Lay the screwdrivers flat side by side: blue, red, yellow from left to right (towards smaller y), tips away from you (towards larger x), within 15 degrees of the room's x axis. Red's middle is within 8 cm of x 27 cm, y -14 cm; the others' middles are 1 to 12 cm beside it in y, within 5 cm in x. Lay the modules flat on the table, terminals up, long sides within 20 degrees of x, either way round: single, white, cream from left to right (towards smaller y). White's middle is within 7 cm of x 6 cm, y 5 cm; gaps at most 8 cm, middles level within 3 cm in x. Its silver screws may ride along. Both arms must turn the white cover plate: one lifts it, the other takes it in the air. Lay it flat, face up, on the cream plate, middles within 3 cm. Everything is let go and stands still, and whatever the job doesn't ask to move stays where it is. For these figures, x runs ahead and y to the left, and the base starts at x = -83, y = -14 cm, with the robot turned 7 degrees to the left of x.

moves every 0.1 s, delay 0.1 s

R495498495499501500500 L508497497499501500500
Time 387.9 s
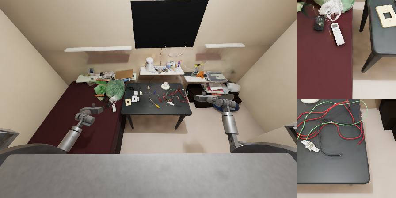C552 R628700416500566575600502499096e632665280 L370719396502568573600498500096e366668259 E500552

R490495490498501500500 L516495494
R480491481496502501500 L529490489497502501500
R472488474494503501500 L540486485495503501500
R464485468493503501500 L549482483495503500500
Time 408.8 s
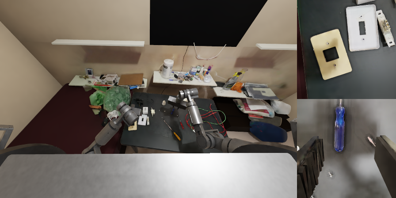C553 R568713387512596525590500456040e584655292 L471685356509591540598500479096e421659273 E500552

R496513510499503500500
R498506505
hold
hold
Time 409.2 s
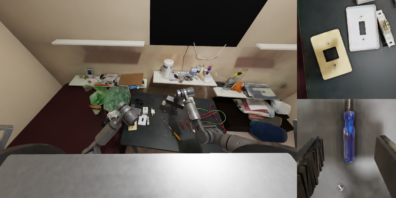C553 R566718391512596523588500453039e584652298 L471685356509591540598500479096e421659273 E500552

hold
R500508500497500502500
R500515500493500504500
R501527500488500506500
R501537500485500508500
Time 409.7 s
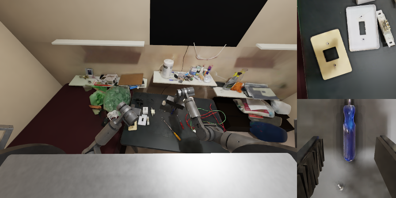C553 R566726390507599512588500453039e586649304 L471685356509591540598500479096e421659273 E500552

R502532501489500506500
R502526501493500504500
R501520501496500502500
R501513501
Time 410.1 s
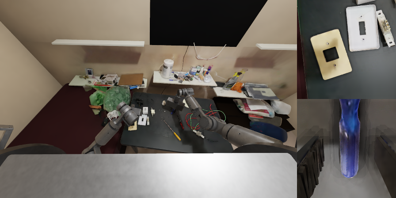C553 R566737390500600500588500453039e591644315 L471685356509591540598500479096e421659273 E500552

R500506500500501500461
R500502500500501500461
R500501500500500500486
R501500500500500500486
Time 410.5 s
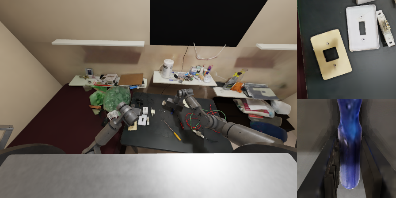C553 R566739390500600499588500453015e592643317 L471685356509591540598500479096e421659273 E500552

R501500500500500500486
hold
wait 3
R500493500
R500486500
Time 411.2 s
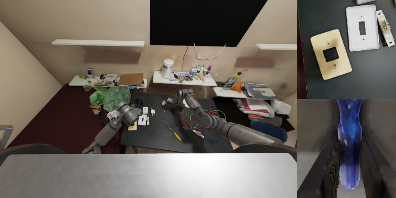C553 R566739390500600499588500452015e591644316 L471685356509591540598500479096e421659273 E500552

R499474495500498500490
R498463490500497500490
R497477468501491500490
R497492448501485500490
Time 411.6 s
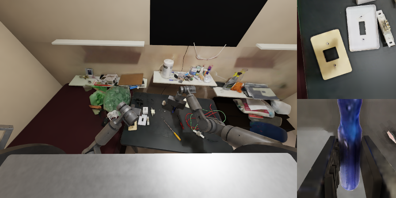C553 R566726384500600500592500460015e588649306 L471685356509591540598500479096e421659273 E500552

R497508446500485500490
R497517451500487500490
R499525472500493500490
R500532493
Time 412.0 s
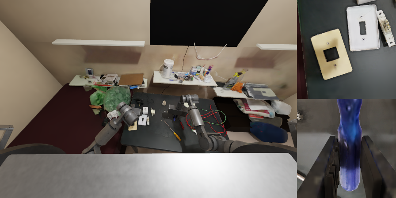C553 R566732365500600500597500477015e588658289 L472685356509591540598500479096e421659273 E500552

R500523499
R500514499
R500507500
hold
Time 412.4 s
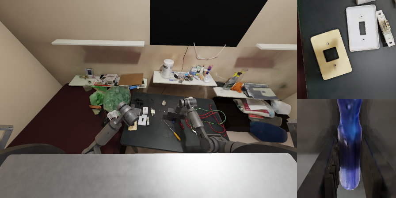C553 R565739365500600500597500477015e590659288 L471685356509591540598500479096e421659273 E500552

hold
hold
R500500500500500500518
R500500500500500500518
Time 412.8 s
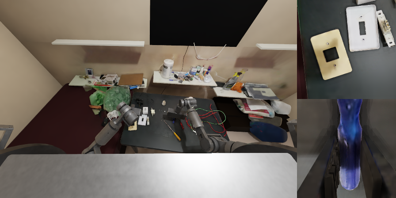C553 R565739365500600500597500477020e590659288 L471685356509591540598500479096e421659273 E500552

R500500500500500500506
hold
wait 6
R500493500
R500484500
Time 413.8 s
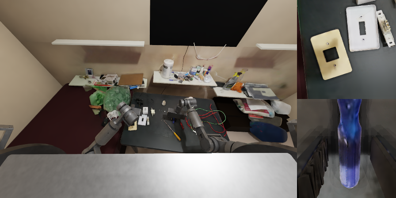C553 R566738364500600500597500477033e589659288 L471685356509591540598500479096e421659273 E500552

R501469499501499500500
R502456498
R517464487507488500506
R532473476514476500506
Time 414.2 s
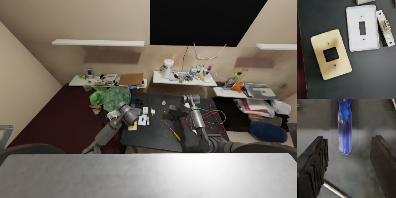C553 R567723363499600503598501482035e590660284 L471685356509591540598500479096e421659273 E500552

R536489471514477499500
R534499472513479499500
R525501479508484499500
R517502486505491499500
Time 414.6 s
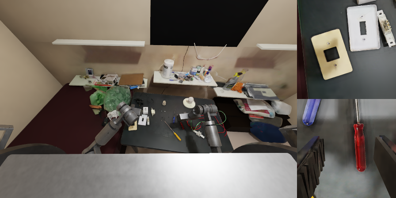C553 R583718351495597523598501518038e607669262 L472685356509591540598500479096e421659273 E500552

R508501494503496499500
R502502498
hold
hold
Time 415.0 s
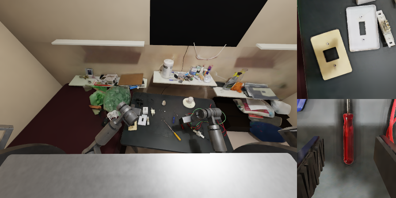C553 R584718350495597526598500522038e611670260 L471685356509591540598500479096e421659273 E500552

hold
R500508499496500499500
R501515499493500499500
R500526500488500498500
R500537500483500497500
R500532502487500498500
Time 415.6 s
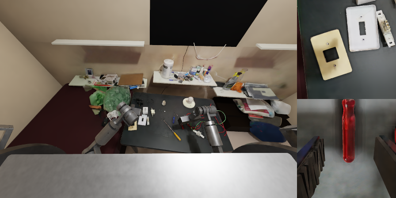C553 R584730349498600506598500522038e609669267 L471685356509591540598500479096e421659273 E500552

R500526501492500498500
R500520500497500499500
R500513501
R500507499499500500462
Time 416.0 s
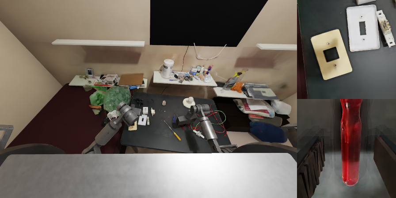C553 R584739350500600500597500522038e607668273 L471685356509591540598500479096e421659273 E500552

R500502499499500500462
R500500500500500500487
R500500500500500500487
R500501500500500500487
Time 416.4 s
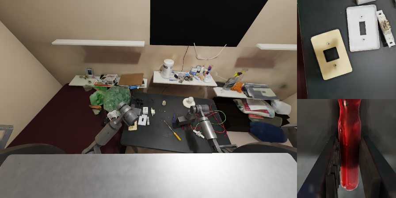C553 R584739350500600499597500522014e607668273 L471685356509591540598500479096e421659273 E500552

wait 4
R500493500
R500486500
R499475504501503500490
R497465506501505500490
R488475517500516500490
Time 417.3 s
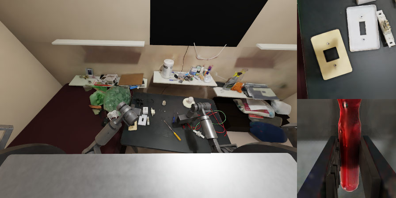C553 R584729350500600500598500518014e604666276 L471685356509591540598500479096e421659273 E500552

R481488528500527500490
R479503527501526501490
R481516525501523501490
R490524512500512500490
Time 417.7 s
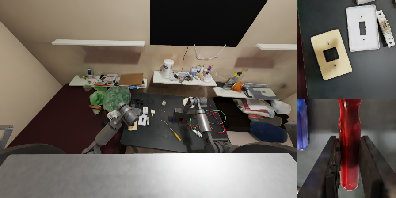C553 R576730362500600501598500478013e596663283 L471685356509591540598500479096e421659273 E500552

R497527502
R500520499
R500513499
R500507500
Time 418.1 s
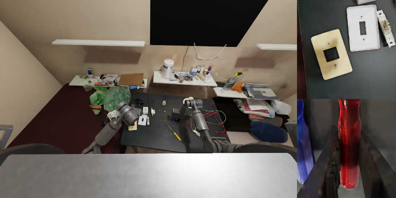C553 R575739363500600501597500477013e595662284 L471685356509591540598500479096e421659273 E500552

hold
hold
hold
R500500500500500500520
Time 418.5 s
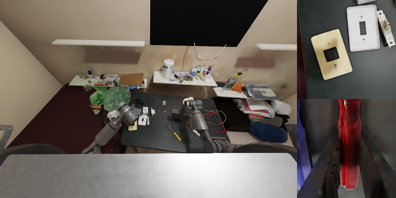C553 R575739363500600500597500477013e595662284 L471685356509591540598500479096e421659273 E500552

R500500500500500500520
R500500500500500500506
hold
hold
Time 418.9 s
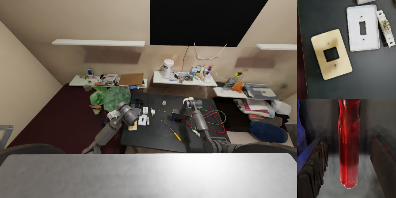C553 R575739363500600500597500477033e595662284 L471685356509591540598500479096e421659273 E500552

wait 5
R500494500
R500487500
R500474500
R500463500
R496463486503490501500
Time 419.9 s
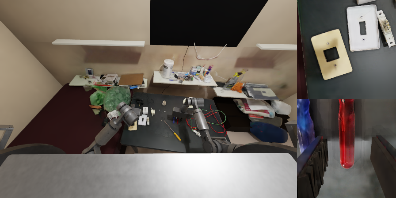C553 R576730362500600500597500476033e594662283 L471685356509591540598500479096e421659273 E500552

R492466471506481501500
R490483460508477501505
R489497456509473502505
R490501453508473501500
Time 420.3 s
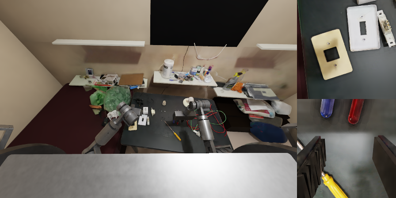C553 R571718347495599512599503513038e599666266 L471685356509591540598500479096e421659273 E500552

R491501453508473501500
R492501458507476501500
R494501464506480500500
R496501475504486500500
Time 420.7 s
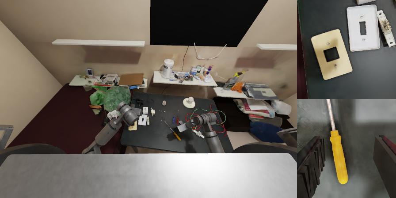C553 R567718329487597520587501549038e610669247 L471685356509591540598500479096e421659273 E500552

R498501484503491500500
R499501492501496500500
R500501497
hold
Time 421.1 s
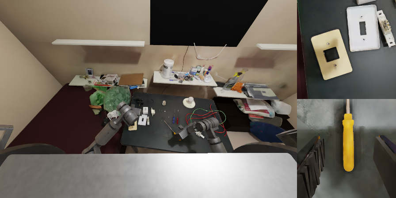C553 R567718325486597521583500555038e615669242 L471685356509591540598500479096e421659273 E500552

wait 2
R500508500497500498500
R500515500495500496500
R500527500490499494500
R501538499485499491500
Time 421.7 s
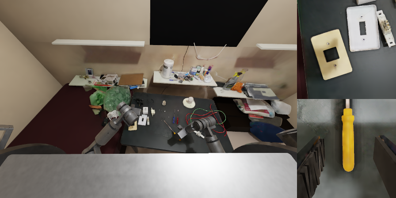C553 R567726324492599511583500555038e612669247 L472685356509591540598500479096e421659273 E500552

R500532502490500493500
R498526502494500496500
R499520500497500498500
R500513500
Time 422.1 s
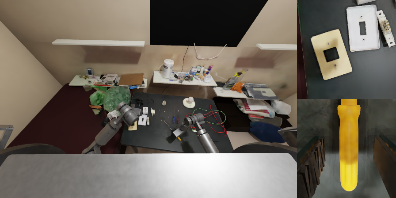C553 R567738325500600500583500556038e608669255 L471685356509591540598500479096e421659273 E500552

R500507499500500500462
R500502499500500500462
R500501500500500500486
R500500500500500500486
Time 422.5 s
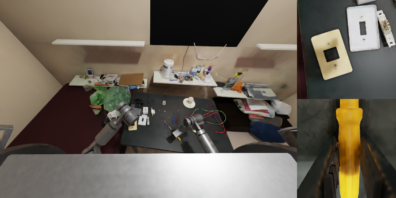C553 R567739324500600501583500556015e608669255 L471685356509591540598500479096e421659273 E500552

R500500500500500500486
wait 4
R500492500
R500484499
R503472506500504500490
R506462512500509500490
R514476527500520500490
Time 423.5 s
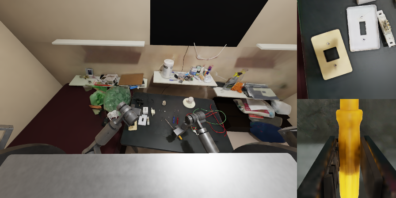C553 R569730326500600500586500551015e606669257 L471685356509591540598500479096e421659273 E500552

R521493540500529500490
R522498542500531500490
R522499542500532500490
R521505541500531500490
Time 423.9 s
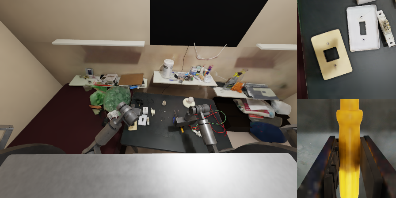C553 R579726345501600500600499503015e601667269 L471685356509591540598500479096e421659273 E500552

R520510540500529500490
R511522522500516500490
R503532505500503500490
R501525499
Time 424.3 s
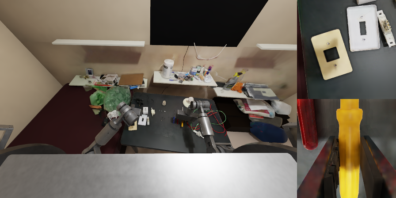C553 R584733355501600500597499477015e599665277 L471685356509591540598500479096e421659273 E500552

R500515499
R500507500
hold
hold
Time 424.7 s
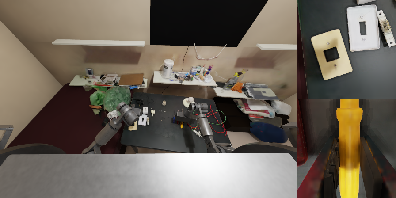C553 R584739355501600499597499477015e600665277 L471685356509591540598500479096e421659273 E500552

hold
R500500500500500500518
R500500500500500500518
R500500500500500500506
hold
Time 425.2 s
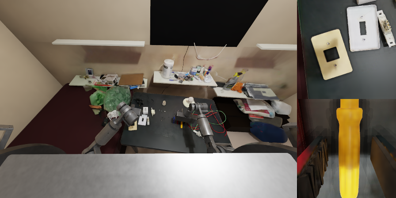C553 R584739355501600499597499477033e600665277 L471685356509591540598500479096e421659273 E500552

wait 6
R500494500
R500487500
R500474500
R500462500
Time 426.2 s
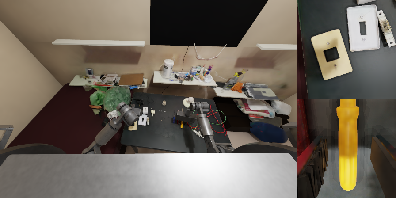C553 R584732354501600499597499477033e601666276 L471685356509591540598500479096e421659273 E500552

R511463493504489501500
R522467485506478502500
R529482480506475502510
R532495479507473502510
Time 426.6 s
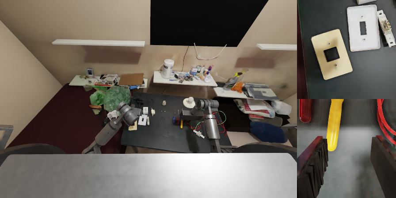C553 R592718349496600506600503505041e609668270 L471685356509591540598500479096e421659273 E500552

R533500477507472501500
R533500477507472502500
R533500476506472502500
R533500477507473501500
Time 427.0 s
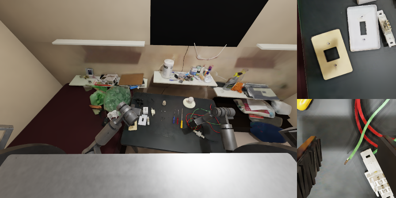C553 R605717340487598514587504549043e631670256 L471685356509591540598500479096e421659273 E500552

R529500479506476501500
R526500481504479501500e550488477
R519500487503486500500e537490485
R513501492502492499500
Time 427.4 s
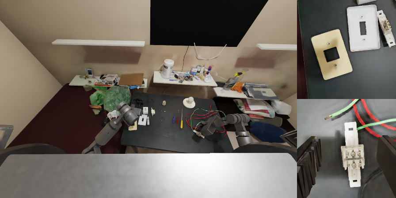C553 R615717332481597517568501574043e650666246 L472685356509591540598500479096e421659273 E500552

R505501496501496500500
R502500499
hold
hold
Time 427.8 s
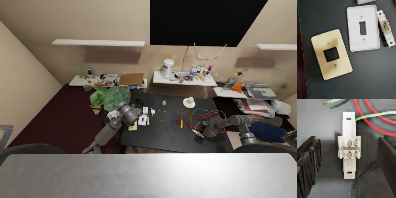C553 R617717332480597517565500576043e653665246 L471685356509591540598500479096e421659273 E500552

hold
R501506499498499498500
R502512498496499495500
R504521498492500491500
R505529497489500488500
R502527499492500490500
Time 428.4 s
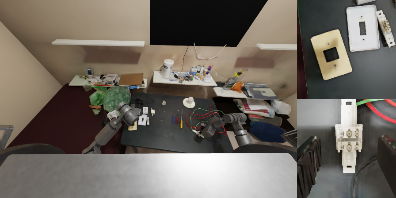C553 R619724330491599507565500576043e651667250 L471685356509591540598500479096e421659273 E500552

R501525499494500493500
R501520499497500497500
R499515500
R499513499
